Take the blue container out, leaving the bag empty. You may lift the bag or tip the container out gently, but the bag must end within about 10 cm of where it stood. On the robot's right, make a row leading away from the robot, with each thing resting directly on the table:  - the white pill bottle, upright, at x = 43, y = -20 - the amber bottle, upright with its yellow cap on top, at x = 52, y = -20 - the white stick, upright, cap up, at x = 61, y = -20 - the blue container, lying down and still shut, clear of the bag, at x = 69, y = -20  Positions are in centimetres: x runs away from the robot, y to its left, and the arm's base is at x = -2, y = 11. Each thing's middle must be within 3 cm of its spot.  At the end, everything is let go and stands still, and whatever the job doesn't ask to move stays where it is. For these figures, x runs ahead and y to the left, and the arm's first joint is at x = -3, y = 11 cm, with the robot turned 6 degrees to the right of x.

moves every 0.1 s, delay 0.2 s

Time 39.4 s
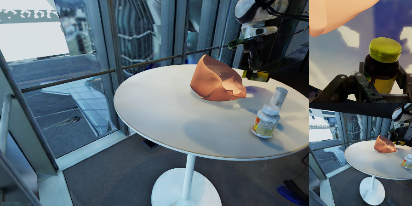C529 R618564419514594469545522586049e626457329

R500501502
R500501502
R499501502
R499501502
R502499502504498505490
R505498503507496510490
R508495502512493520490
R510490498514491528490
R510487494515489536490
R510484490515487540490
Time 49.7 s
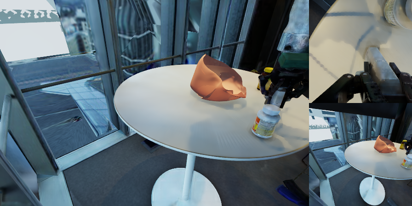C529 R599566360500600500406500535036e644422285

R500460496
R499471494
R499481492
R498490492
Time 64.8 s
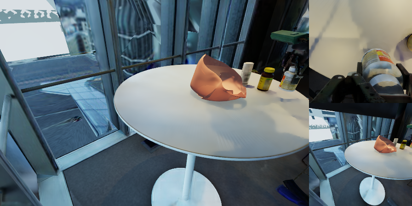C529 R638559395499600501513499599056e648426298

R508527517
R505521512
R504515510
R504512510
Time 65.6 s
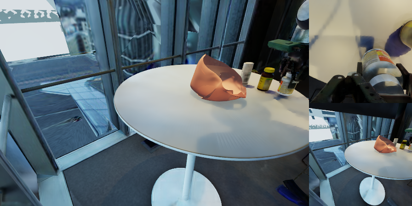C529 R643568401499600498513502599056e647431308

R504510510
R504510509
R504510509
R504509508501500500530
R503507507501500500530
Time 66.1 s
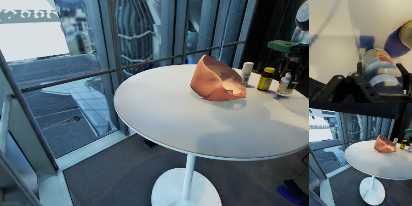C529 R643569402499600499513502599056e647431309

R504505507501500500530
R504504506501500499522
R503505504500500499513
R502505503
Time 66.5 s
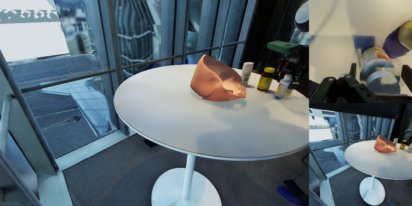C529 R643569402499600499513501599073e647432310

R501503502
hold
hold
hold
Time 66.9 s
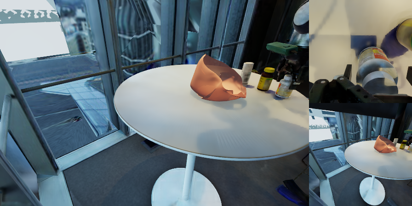C529 R644571404500600499513501599086e647433311

R501499499
R501499498
R501499498
R501499498
R501499498
R501499498
R501499498
R500488498
R500478498
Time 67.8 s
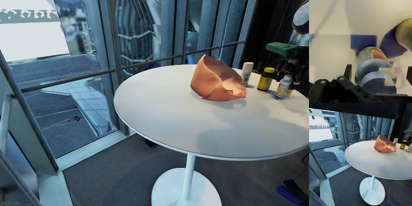C529 R644571404500600499513501599086e647433311

R500458498
R500442496
R500433496
R501430495
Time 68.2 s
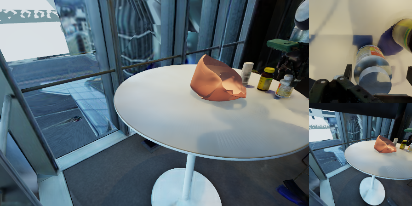C529 R644566405500600500511500599086e647431308

R500441494
R500454494
R499473494
R499488495
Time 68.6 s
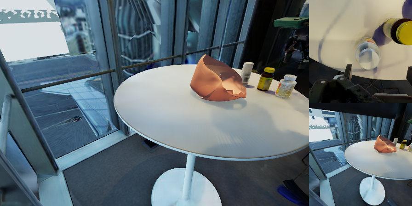C529 R645547405500600501511499599086e650426299

R499496496
R498500496
R498500497
R498499498
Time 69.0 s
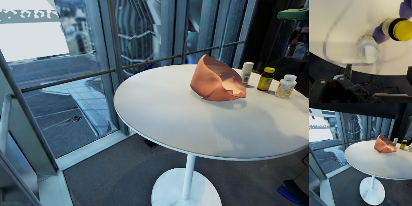C529 R645542404499600501511499599086e651425296

hold
hold
hold
hold
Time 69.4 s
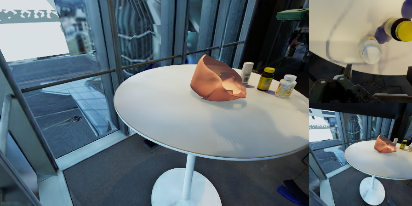C529 R644542403500600499513501599086e650425296

hold
hold
hold
hold
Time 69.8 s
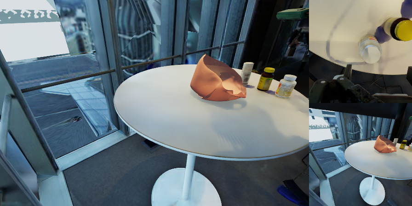C529 R644541404500600499513501599086e650425296

hold
hold
hold
hold
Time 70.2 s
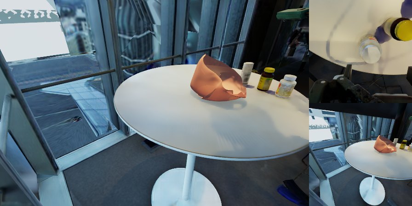C529 R644541404500600499513501599086e650425296

hold
hold
hold
hold
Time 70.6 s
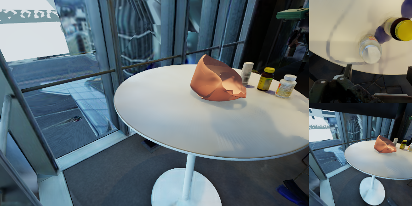C529 R644542404500600499513501599086e650425296

done
